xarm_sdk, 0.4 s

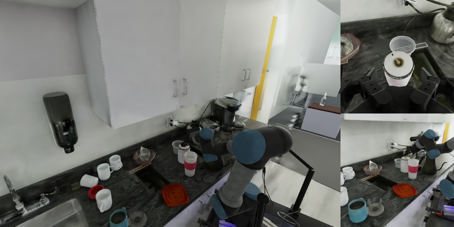R 487 -28 186, 72 -20 -67, -26 -97 1, 84. Camera -241 757 852, 71 -60 -37, -65 -76 0
arm.set_servo_cartesian([487.3, -27.9, 185.8, 179.4, -48.0, -14.7])
arm.set_gripper_position(845)

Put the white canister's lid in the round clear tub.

arm.set_servo_cartesian([484.5, -30.1, 185.2, 179.5, -48.1, -14.7])
arm.set_gripper_position(846)
